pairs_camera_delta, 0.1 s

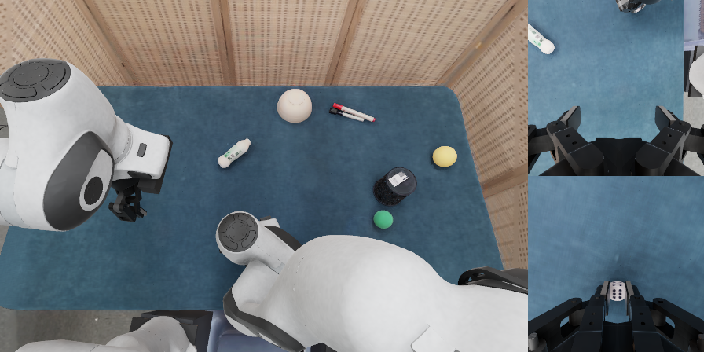R -46 205 819, -1 34 94, 31 90 -32, 17. L -233 29 604, -1 39 92, -11 91 -39, 85. Camera 873, 0 -35 -94

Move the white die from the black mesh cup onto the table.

R: position x=-2 y=+0 z=+5 rotation rx=-0.8 ry=+0.2 rz=+0.0 grip=-17
